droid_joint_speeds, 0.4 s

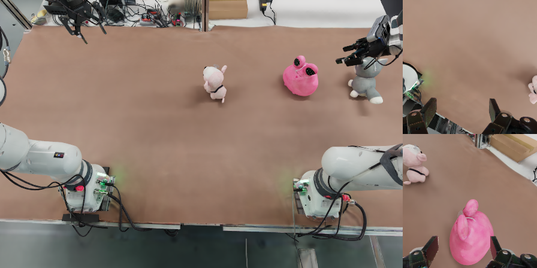R joints -11 -13 -12 -138 48 125 -108, 511 -590 306, 38 53 -76, 84 -54 4, 72. L joints -3 -5 -4 -102 -13 81 -52, 450 409 436, -30 -24 -92, 70 -71 -4, 71. Camera -188 -15 1036, 39 2 -92, 4 -100 -1

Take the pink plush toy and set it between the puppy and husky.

[0.00, 0.00, -0.01, 0.01, 0.00, -0.02, 0.01, 0.15, 0.00, 0.00, 0.00, 0.00, 0.00, 0.00, 0.00, 0.15]
